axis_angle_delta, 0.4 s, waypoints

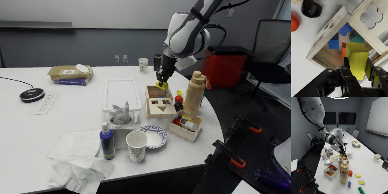R 587 -69 205, 17 1 -98, 0 100 1, 30. Camera 160 535 605, 56 -62 -56, -72 -69 4

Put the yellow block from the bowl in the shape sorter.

position: 1.1 -0.9 -1.2; rotation: -0.08 0.58 0.81 2.1; gripper: 0.0
